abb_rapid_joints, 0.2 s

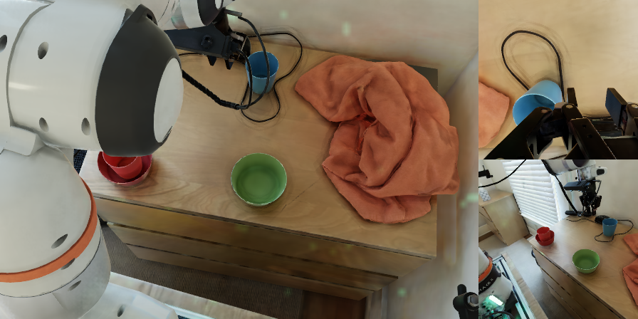R joints 0 16 3 -121 -15 137 19, 574 -1 142, 0 -16 -99, 10 98 -16, 37. Camera 2 -202 957, 40 11 -91, 27 -96 0
MoveAbsJ [0.0,15.6,2.7,-121.4,-14.6,137.2,18.5], vmax, fine, tool0;
g_MoveTo 36.7;

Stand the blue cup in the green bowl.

MoveAbsJ [-2.6,25.2,1.8,-107.4,-13.6,132.8,11.9], vmax, fine, tool0;
g_MoveTo 37.5;
